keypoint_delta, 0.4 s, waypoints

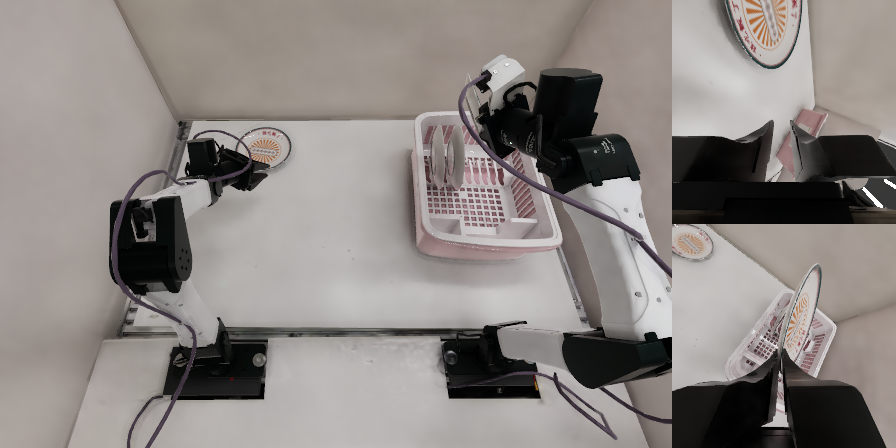R 278 478 464, -25 52 82, 82 -34 46, 5. L -205 727 569, 36 58 73, 31 -82 49, 28. Camera 843, -1 88 48, 100 1 0

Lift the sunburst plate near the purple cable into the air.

R604515545467514469463537462 L497590533423484529449481532
